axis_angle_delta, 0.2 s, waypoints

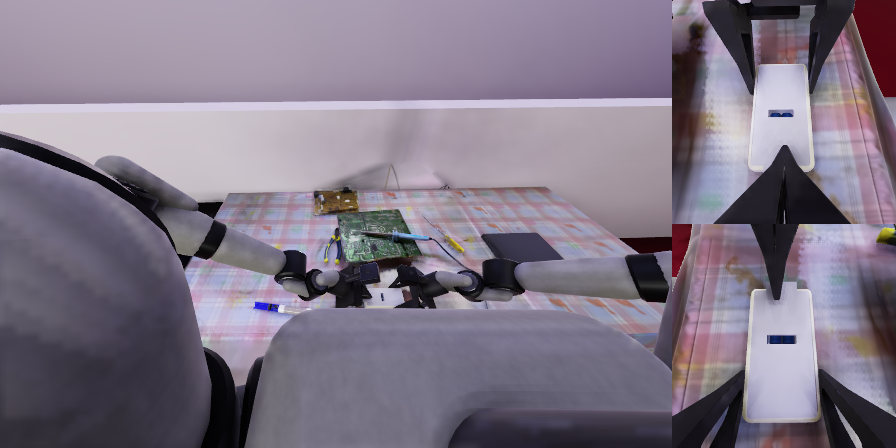R 283 -106 17, 0 71 -70, 100 0 0, 58. L 279 -26 31, -1 -75 -66, -100 1 0, 0. Base. Camera 60 60 547, 69 1 -72, 1 -100 0

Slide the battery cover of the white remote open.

right position: -0.1 -0.1 -0.2; rotation: -0.68 0.33 -0.65 0.7; gripper: 4.2
left position: 0.0 1.2 0.0
